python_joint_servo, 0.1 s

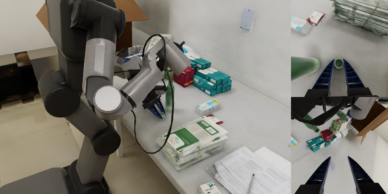R joints 16 -40 -24 -139 84 -59 -86, 325 -163 319, 55 75 -37, -39 63 67, 57. L joints -29 10 -65 -93 -170 -55 -105, 270 -179 19, 31 -57 -76, -88 -48 0, 28. Camera -270 -960 708, 42 74 -53, 87 -50 0
right.servo_j([0.285, -0.693, -0.421, -2.428, 1.463, -1.038, -1.507])
right.gripper.move(0.057)
left.servo_j([-0.511, 0.167, -1.136, -1.623, -2.963, -0.955, -1.840])
left.gripper.move(0.028)

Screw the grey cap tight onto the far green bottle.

right.gripper.move(0.056)
left.servo_j([-0.525, 0.180, -1.108, -1.728, -2.938, -1.055, -1.846])
left.gripper.move(0.000)
